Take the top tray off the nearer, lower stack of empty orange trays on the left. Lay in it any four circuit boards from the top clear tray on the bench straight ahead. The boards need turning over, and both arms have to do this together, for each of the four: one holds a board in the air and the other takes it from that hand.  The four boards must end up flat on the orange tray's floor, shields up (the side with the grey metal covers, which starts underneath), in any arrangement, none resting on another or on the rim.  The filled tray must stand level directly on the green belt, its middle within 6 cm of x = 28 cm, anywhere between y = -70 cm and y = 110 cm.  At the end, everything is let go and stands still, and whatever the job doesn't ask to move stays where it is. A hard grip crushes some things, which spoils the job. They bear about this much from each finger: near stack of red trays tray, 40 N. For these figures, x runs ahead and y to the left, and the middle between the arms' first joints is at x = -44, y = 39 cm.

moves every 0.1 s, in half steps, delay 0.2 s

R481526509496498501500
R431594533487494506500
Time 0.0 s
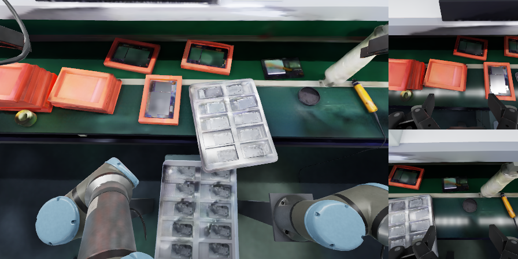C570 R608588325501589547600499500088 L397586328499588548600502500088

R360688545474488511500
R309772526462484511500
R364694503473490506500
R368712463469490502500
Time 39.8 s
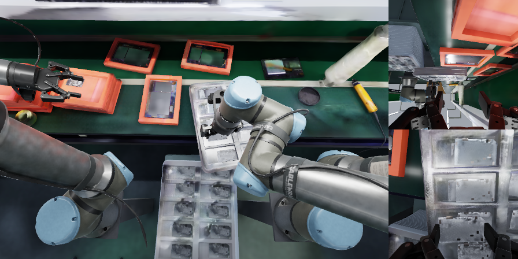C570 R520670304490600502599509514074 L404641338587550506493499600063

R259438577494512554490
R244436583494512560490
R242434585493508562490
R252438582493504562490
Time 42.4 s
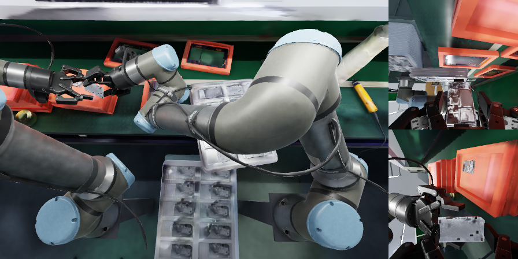C570 R410645338410543493542590503074 L412646338587549506492500600063

L500498500502500500475
L500500500500500500490
L500500500500500500494
L500500500500500500494
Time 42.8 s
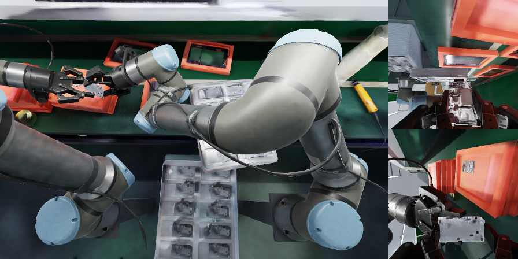C570 R410645338410543493543590503074 L412646338587550507493499600043

R498500500500500500515 L500500500500500500494
R500500500500500500515
R500500500500500500515
R500500500500500500506
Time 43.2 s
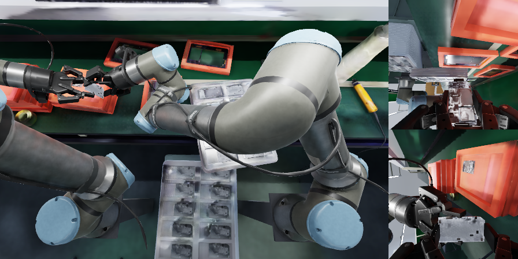C570 R410645338410543493542590503078 L412646338587550507493499600043

hold
hold
R508500501501502496500
R527504506502504488500
R559510512505508478500
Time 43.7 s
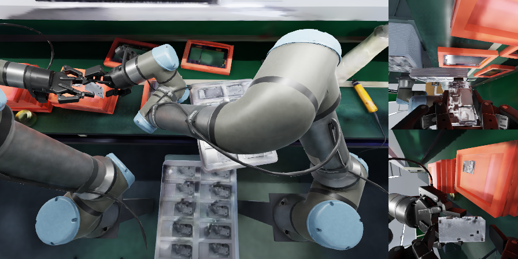C570 R410645338410543493543590503088 L412646338587550507493499600043

R597518516507510467500
R636528511510512457500
R676538500509510447500
R712550487510508441500
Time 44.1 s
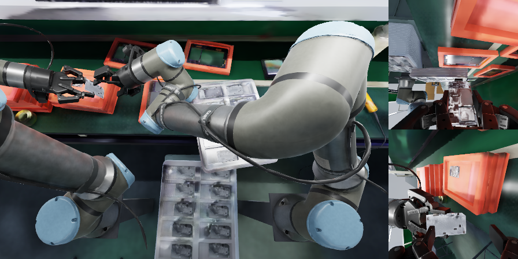C570 R422648340417556499556583503088 L412646338587550507493499600043

R744558472509504435500
R767564455509498433500
R777564440507494434500
R774562431505490438500
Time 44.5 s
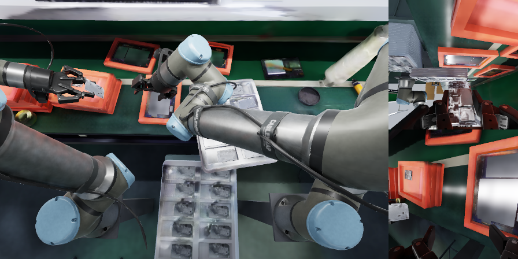C570 R461658336445583506583555504088 L412646338587550507493499600043

R754554429502490444500
R719544434501488452500
R669534447499490464500
R606520466499492478500
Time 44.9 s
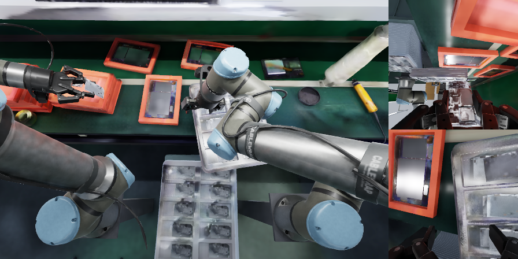C570 R504668326476597506597523510088 L412646338587550507493499600043

R549508485499498490500
R513500496
hold
hold
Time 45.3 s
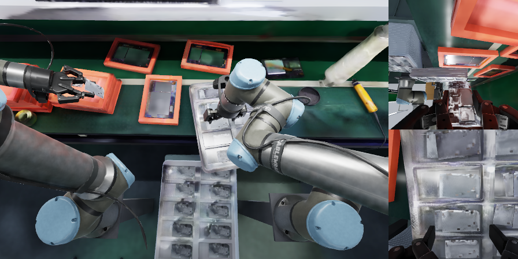C570 R527672318493600505599506514088 L412646338587550507493499600043

hold
R500502502500500500460 L497504504501500508490
R500504502500500500460 L495508507502500514490
R500508502500500500460 L490516513504500529490
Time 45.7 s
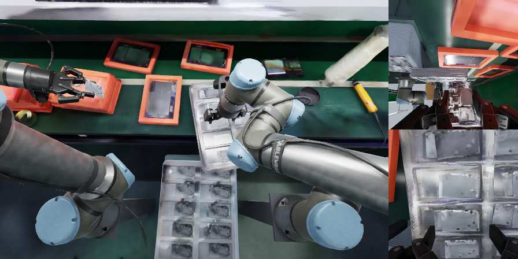C570 R527672318493600505599506514088 L412646338587550507493499600043

R500510500500500500460 L488520516507502537490
R500514500500500500464 L485524520508502544490
R500514500500500500474 L485522520508502544490
R500514502500500500489 L483522520508500544490
